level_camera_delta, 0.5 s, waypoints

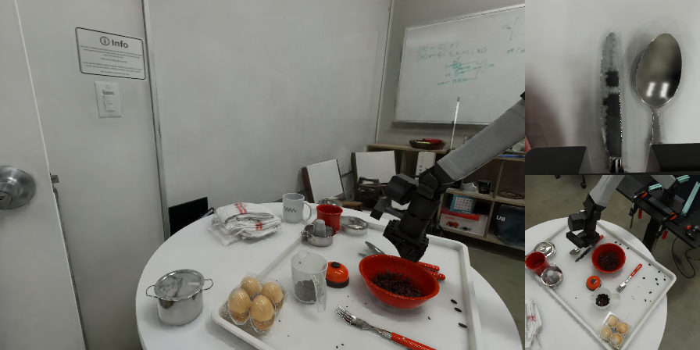R 400 405 608, -23 96 16, 56 0 83, 11. Camera 424, 0 25 97, 100 -1 0

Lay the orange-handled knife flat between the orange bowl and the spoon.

R499496502500500501520
